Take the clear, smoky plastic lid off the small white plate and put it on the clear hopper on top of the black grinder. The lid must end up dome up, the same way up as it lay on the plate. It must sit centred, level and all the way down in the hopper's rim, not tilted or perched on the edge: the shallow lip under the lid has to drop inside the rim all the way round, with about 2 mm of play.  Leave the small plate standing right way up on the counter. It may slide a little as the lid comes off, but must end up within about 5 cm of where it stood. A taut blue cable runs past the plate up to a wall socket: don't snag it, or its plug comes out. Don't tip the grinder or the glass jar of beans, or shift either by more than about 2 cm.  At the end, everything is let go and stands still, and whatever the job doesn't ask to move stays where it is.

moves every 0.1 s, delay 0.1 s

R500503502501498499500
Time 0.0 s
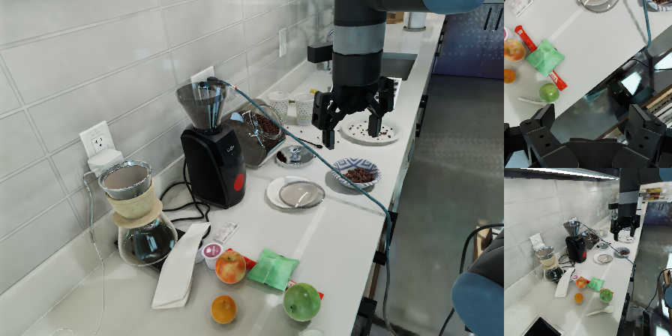C534 R540577380503600497594499534085

R500507504503495499500
R499516509507489497495
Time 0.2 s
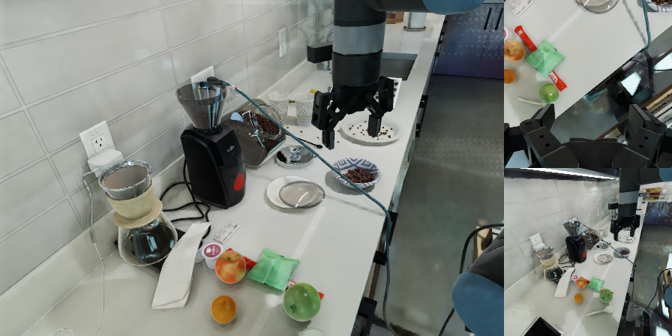C534 R539577380503600498594498535085

R499523513509484496495
R498531517512479495490
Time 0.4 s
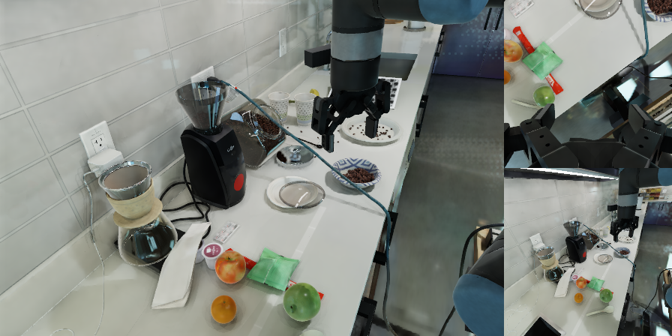C534 R539580382505600503591495541082

R499535519514476494494
R498538520515474494489
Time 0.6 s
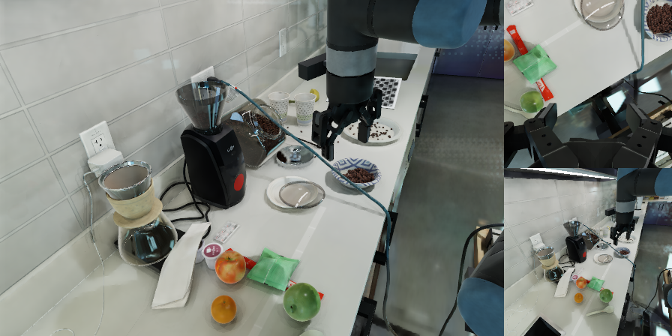C534 R539585386507599511584488553077

R498538521515474493494
R498538521515474493489
